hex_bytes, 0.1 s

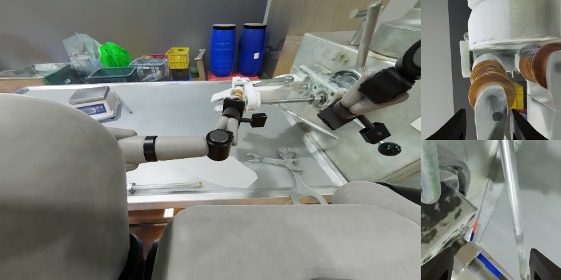R 417 271 372, 43 70 57, -74 64 -22, 54. L 101 269 455, 34 7 94, -3 100 -6, 30. Base. Camera 566, 0 72 70, 100 0 0

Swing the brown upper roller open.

80080080080080080063B7FB8008327F38067FCAD5800800800
